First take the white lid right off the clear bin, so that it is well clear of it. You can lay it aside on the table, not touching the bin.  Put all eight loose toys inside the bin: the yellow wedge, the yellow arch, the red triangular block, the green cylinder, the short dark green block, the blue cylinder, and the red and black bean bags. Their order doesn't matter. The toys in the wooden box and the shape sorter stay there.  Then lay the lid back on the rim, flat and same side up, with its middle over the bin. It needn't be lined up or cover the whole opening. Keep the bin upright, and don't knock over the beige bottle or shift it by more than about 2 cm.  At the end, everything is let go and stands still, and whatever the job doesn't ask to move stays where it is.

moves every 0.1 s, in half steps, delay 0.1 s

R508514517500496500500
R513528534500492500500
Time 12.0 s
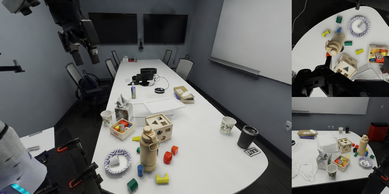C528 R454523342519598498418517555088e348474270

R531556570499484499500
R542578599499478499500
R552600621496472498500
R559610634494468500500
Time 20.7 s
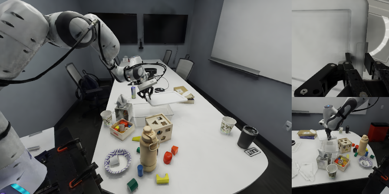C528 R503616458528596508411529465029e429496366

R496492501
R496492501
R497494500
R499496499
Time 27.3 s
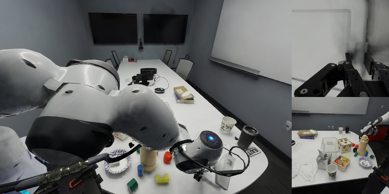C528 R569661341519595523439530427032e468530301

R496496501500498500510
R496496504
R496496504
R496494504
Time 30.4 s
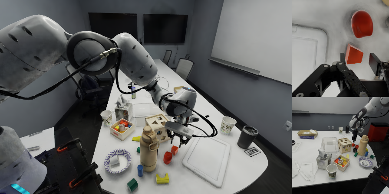C528 R542645373491599490417498556046e457511342

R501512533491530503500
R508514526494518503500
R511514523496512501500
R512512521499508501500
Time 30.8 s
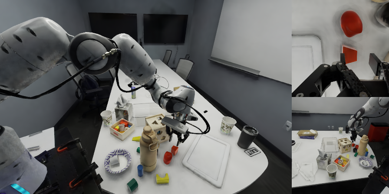C528 R540644375488598487426500567046e456512345

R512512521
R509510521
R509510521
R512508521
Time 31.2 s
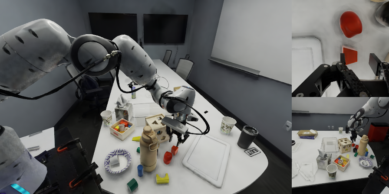C528 R540645375487598487427500569046e457514345

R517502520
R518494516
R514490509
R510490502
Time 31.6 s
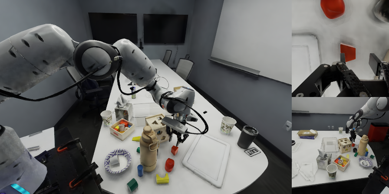C528 R541647377487598487428500569046e457517346

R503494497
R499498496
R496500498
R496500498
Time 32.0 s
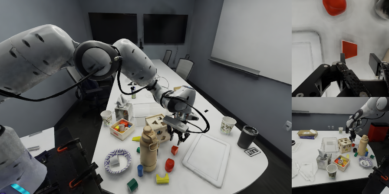C528 R542646377488598487428500569046e457517346

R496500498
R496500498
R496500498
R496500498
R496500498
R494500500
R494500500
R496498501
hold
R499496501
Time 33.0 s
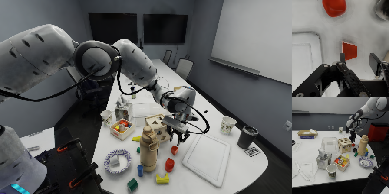C528 R541646377487598487428500569046e457517346

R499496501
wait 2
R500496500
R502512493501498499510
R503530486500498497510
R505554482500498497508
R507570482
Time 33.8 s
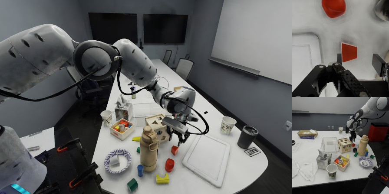C528 R541647376487598487428500570057e457517346

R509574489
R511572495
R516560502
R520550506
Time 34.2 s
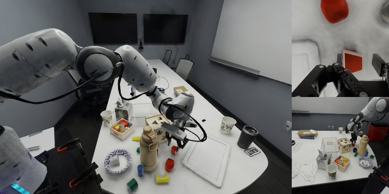C528 R539655374487598487428500570056e458520346

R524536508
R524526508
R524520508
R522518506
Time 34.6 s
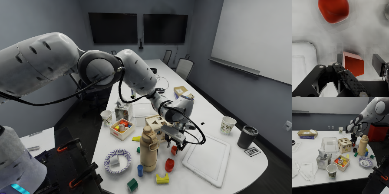C528 R539658374487598487428500570056e458523346

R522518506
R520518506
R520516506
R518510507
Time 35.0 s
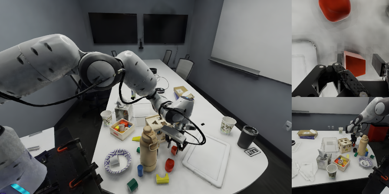C528 R540660374487598487428500569056e459525346

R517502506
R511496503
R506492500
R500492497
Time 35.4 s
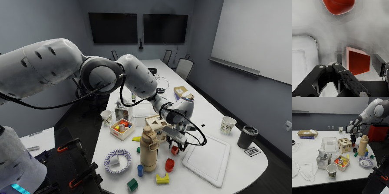C528 R542661375488599487427500569056e459528346

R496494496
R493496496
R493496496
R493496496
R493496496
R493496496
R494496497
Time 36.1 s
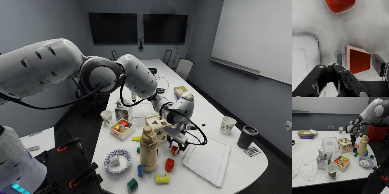C528 R543661375489599487427500569056e459528346

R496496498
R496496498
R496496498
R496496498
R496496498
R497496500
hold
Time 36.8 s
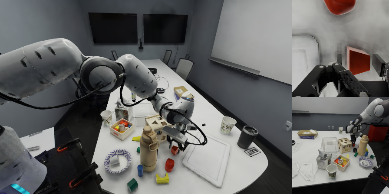C528 R542661374488598487427500569056e459527346

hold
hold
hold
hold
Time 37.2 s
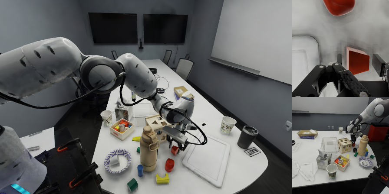C528 R542660374488598487427500569056e459527346

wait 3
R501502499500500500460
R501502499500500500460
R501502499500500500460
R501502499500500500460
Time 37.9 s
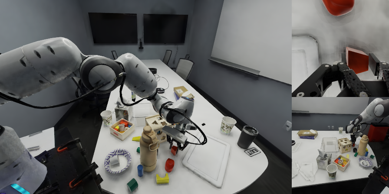C528 R542660375488598487427500568038e459527346

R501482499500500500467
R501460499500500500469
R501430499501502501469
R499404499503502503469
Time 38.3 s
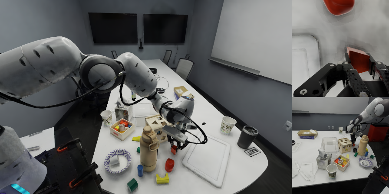C528 R542659375488598487427500568031e459525346

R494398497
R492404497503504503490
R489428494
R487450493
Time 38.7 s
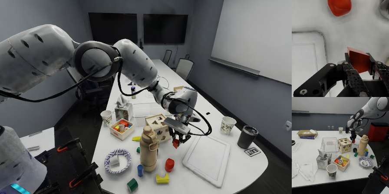C528 R543645375488599488428500569031e457516345

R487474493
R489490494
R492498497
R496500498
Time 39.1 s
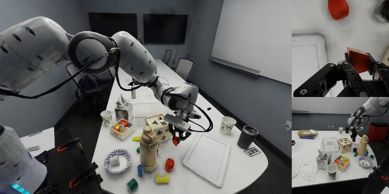C528 R542641375488598488428499570031e456512344

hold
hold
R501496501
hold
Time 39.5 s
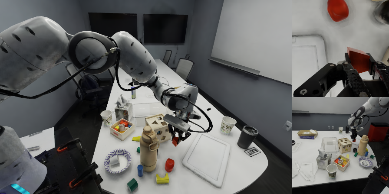C528 R542641374487598488428499570031e456512344

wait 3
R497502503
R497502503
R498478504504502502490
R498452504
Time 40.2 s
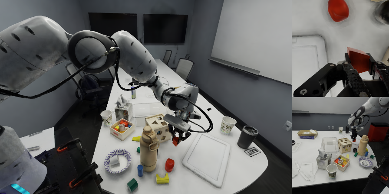C528 R542640374487598488429499570031e456511344

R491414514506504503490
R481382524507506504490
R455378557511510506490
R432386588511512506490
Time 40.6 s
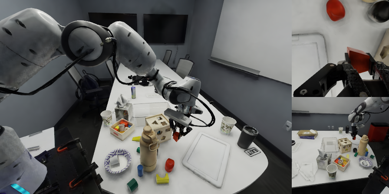C528 R542629377486599491430496571031e454505343

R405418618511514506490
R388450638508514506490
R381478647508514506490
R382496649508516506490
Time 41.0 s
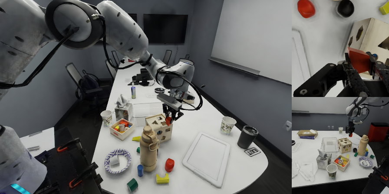C528 R530616394482598499434489575031e448495345

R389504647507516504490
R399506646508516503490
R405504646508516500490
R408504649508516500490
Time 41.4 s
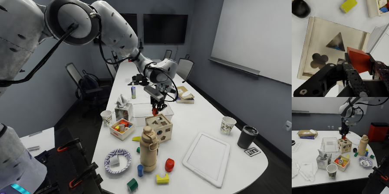C528 R509615421477597505440482578031e441492352

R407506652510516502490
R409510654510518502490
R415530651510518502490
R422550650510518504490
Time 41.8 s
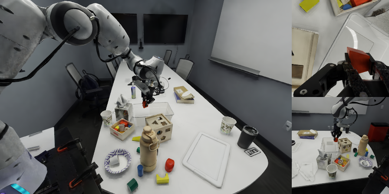C528 R493614440476596510445478580031e437493357

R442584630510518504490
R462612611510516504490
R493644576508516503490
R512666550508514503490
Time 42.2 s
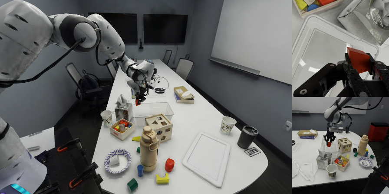C528 R480622456473595515450473582031e435499364

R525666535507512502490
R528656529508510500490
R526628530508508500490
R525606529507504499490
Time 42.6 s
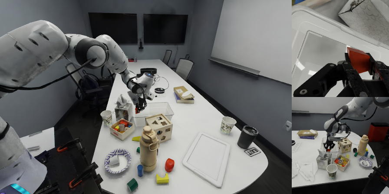C528 R479644458472594517455471585031e438513368

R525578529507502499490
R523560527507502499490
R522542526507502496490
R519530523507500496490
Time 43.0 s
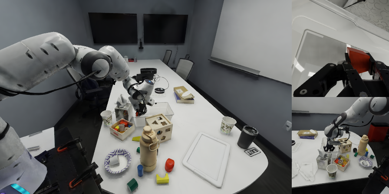C528 R479654459472594518456470585031e439522369

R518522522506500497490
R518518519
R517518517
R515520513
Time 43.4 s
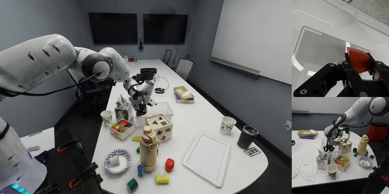C528 R480655460472594519457470585031e440524370

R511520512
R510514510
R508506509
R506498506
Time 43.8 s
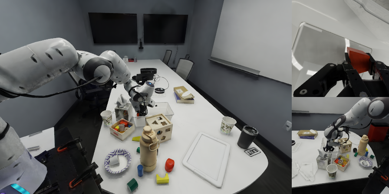C528 R481658461473594520456469584031e440528370

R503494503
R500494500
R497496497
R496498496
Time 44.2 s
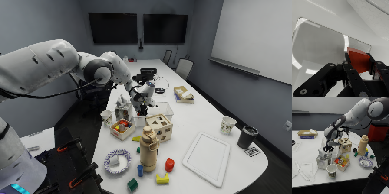C528 R482658462473594521456468584031e440529370

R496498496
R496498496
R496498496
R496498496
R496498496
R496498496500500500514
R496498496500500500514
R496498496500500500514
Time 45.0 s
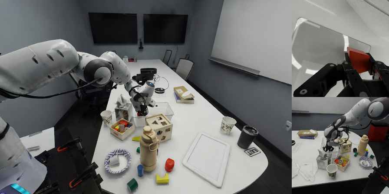C528 R482658462473594521456468584034e440529370

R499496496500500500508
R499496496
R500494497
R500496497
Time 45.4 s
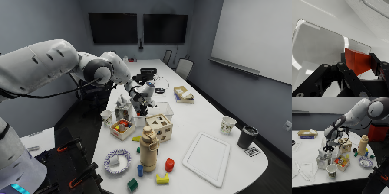C528 R482658462473594521456468584045e440528370

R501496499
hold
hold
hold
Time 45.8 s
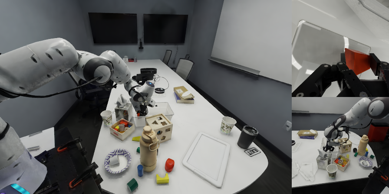C528 R482657461473594521456468584045e440527370

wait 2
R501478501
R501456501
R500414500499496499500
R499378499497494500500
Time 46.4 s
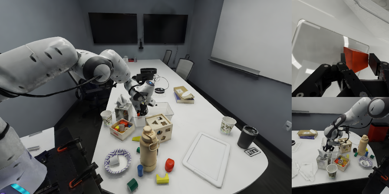C528 R482655462473594522456468584045e440525370

R496350493496488501500
R492334483493486501500
R504348452492482500500
R514370423490482498500
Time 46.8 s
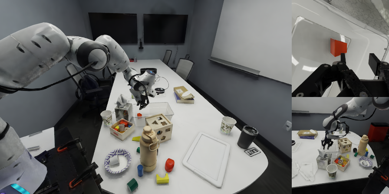C528 R483634464473594522453467582045e438512367

R534410376489480497500
R550440341489478497500
R562472316487478498500
R565490308489480500500
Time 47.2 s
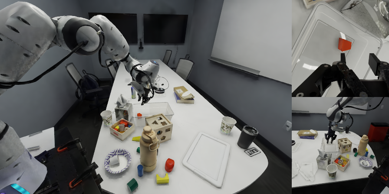C528 R488619451472594519445468577045e439498360

R567502309490480498500
R565508316490480498500
R559506330490482498500
R556504341493482498500
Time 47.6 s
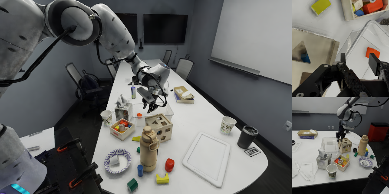C528 R499620423471595514439470573045e442492349

R551502360493484498500
R548500371493484498500
R546500384493486498500
R545498394493486498500
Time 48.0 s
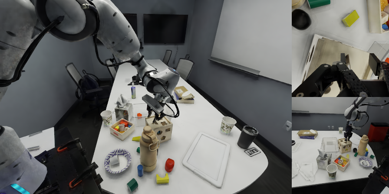C528 R507622402470595512434471569045e445489342

R551500382492486500500
R558502370492484500500
R567508350492482500500
R574514338492482500500
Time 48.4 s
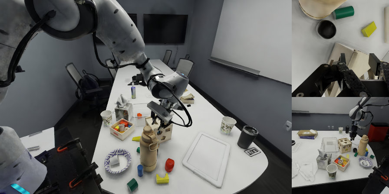C528 R514623385470595509430472565045e448489336

R574532338493480501500
R574550346493478501500
R565576377493478501500
R560596407491478503500
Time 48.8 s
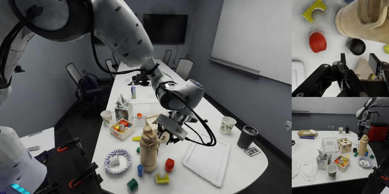C528 R522627360470595505425473560045e452490329

R552600447493480501500
R547600474492482500500
R544582491493486498500
R542564498493490496500
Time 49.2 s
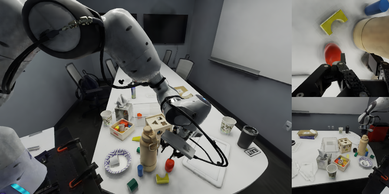C528 R524639350467594502421471554045e457498327

R541540500493492496500
R540524501493494496500
R537514501493496496500
R535510499493496496500
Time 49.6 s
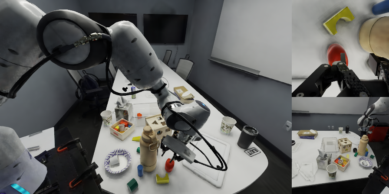C528 R525644350467594501420471552045e459503328

R531510498493496496500
R530512496493496496500
R528510498494498497500
R525506501
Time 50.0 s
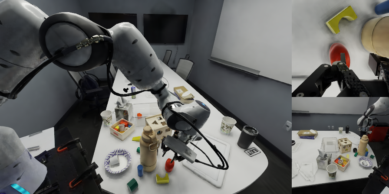C528 R526645350468595500418472551045e460504328

R521500502
R514494500
R506492500
R500492500
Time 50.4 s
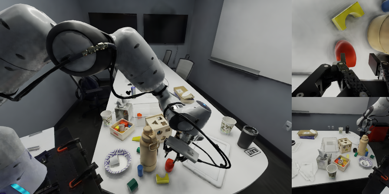C528 R529646350469595498418474551045e461507329

R496494498
R494498500
R494498500
R496498498
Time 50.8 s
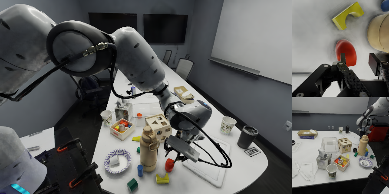C528 R530646350469595498418474552045e461507329

R496498498
R496498498
R496498498
R496498498
R496498498
R496498498
R496516498500500500535
R496536498500500500535
R497558500500500500533
R501576501501500499523
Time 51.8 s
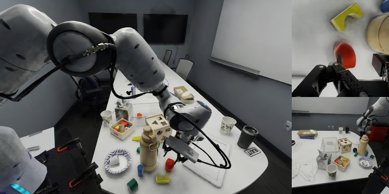C528 R528648350467594498419473552066e461508329

R508578503502500496514
R514574506
R521558508
R524546510
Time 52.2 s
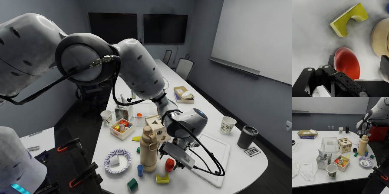C528 R525656349467594497419473552080e462512329

R525532512
R525522512
R524518510
R522514512
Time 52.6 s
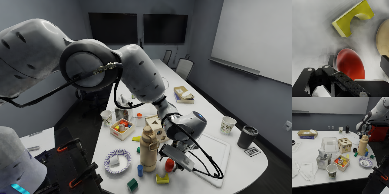C528 R526659349467594497419473552080e463515330

R517514509
R510512507
R506508506
R503502503
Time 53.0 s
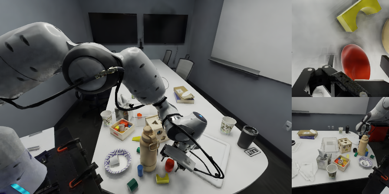C528 R528661350469595498418475552080e464517330

hold
R499496499
R497496500
R496496498
